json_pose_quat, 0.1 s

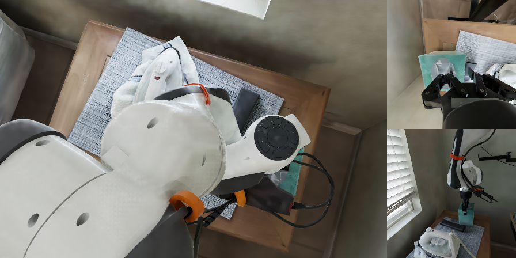R 377 -222 115, 0 0 -100, -4 100 0, 50. Camera 240 -131 1142, 17 5 -98, 28 -96 0
{"arm": {"position": [0.377, -0.222, 0.115], "rotation": [0.002, 0.021, -1.000, 0.001], "gripper": 0.050}}

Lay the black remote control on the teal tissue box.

{"arm": {"position": [0.378, -0.222, 0.144], "rotation": [0.002, 0.022, -1.000, 0.000]}}
